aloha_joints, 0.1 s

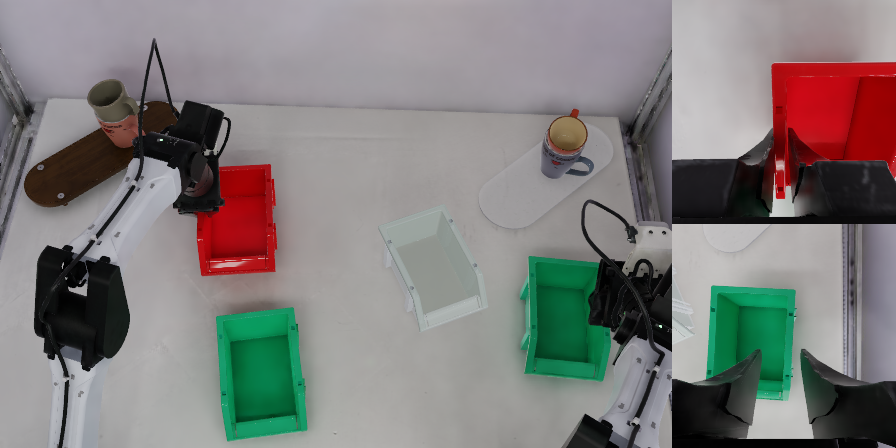R joints -32 81 52 -17 -25 -21, 341 -449 134, 78 2 -63, 0 -100 -3, 42. L joints -16 131 118 -54 -10 -20, 497 188 88, 42 5 -91, 11 -99 0, 10. Camera -179 -64 1196, 51 2 -86, 5 -100 0
[-0.276, 2.290, 2.058, -0.942, -0.166, -0.342, 0.12, -0.555, 1.408, 0.916, -0.301, -0.437, -0.359, 0.50]

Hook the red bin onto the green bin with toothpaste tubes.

[-0.275, 2.272, 2.053, -0.935, -0.164, -0.338, 0.00, -0.555, 1.408, 0.916, -0.301, -0.437, -0.359, 0.50]
